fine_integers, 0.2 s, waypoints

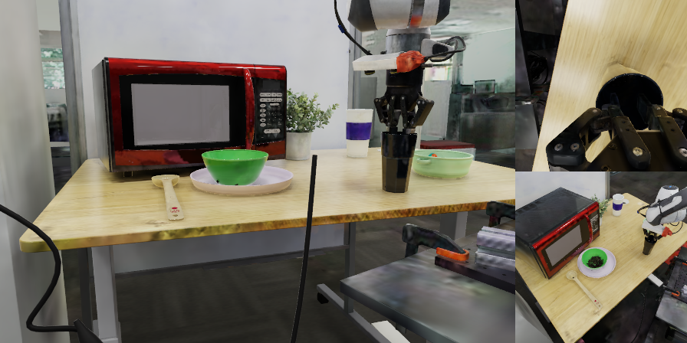R 378 -66 117, 1 1 -100, 100 1 1, 31. Camera -178 673 219, 82 -54 -20, -55 -84 0
37784,-6622,11712,22039,22355,230,3053

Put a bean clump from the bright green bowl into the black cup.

37562,-6258,14696,22030,22365,72,3121
